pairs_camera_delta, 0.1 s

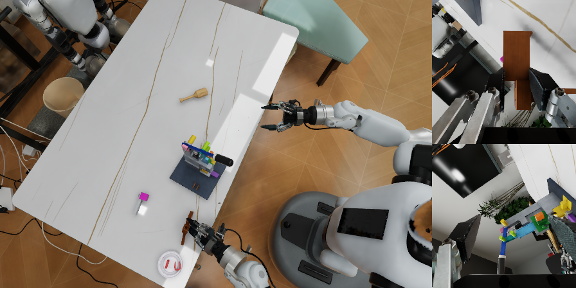R 174 -100 1025, -100 3 4, 5 76 65, 85. L -103 293 1012, -73 -44 52, -20 87 45, 31. Camera 1100, 0 -31 -95

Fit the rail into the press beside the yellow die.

R: position x=+0 y=+0 z=+0 rotation rx=-0.1 ry=+0.1 rz=+0.0 grip=+1 | L: position x=+0 y=-2 z=-7 grip=-31
